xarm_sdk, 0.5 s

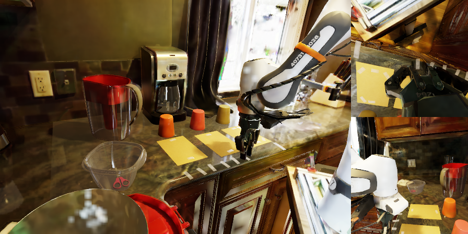R 291 -110 13, -8 4 -100, 46 89 1, 32. Camera 326 593 416, 31 -87 -37, -94 -35 4
arm.set_servo_cartesian([290.8, -109.7, 12.8, 179.7, -5.1, 152.9])
arm.set_gripper_position(317)

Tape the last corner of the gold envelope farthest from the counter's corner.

arm.set_servo_cartesian([289.6, -108.5, 15.8, 179.8, -5.1, 153.0])
arm.set_gripper_position(2)
